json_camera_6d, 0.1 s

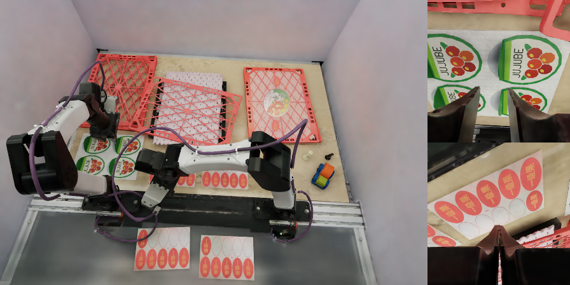R -156 107 832, -27 35 90, -89 -45 -9, 0. L -398 -15 896, -5 24 97, 100 8 3, 36. Camera 867, 2 -46 -89
{"right": {"position": [-0.156, 0.107, 0.832], "rotation": [-0.372, 0.823, -0.429, -0.889, -0.449, -0.089], "gripper": 0.000}, "left": {"position": [-0.398, -0.015, 0.896], "rotation": [0.070, -0.968, 0.241, 0.996, 0.080, 0.032], "gripper": 0.036}}

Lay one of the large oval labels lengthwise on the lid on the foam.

{"right": {"position": [-0.156, 0.107, 0.832], "rotation": [-0.372, 0.823, -0.429, -0.889, -0.449, -0.090], "gripper": 0.000}, "left": {"position": [-0.392, -0.023, 0.905], "rotation": [0.033, -0.984, 0.172, 0.999, 0.036, 0.015], "gripper": 0.035}}
